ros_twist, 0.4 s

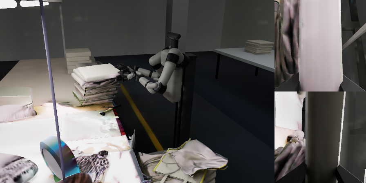R 376 -384 366, 95 32 0, 0 0 100, 29. L 387 -272 365, 60 -80 0, 1 0 100, 29. Camera 938 1686 942, -33 -88 -34, -93 35 0

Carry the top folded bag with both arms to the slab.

right_twist: {linear: {x: 0.025, y: 0.044, z: 0.006}, angular: {x: 0.01, y: -0.01, z: 0.08}}
right_gripper: {position: 0.000}
left_twist: {linear: {x: 0.016, y: 0.045, z: 0.004}, angular: {x: 0.01, y: 0.01, z: 0.08}}
left_gripper: {position: 0.000}
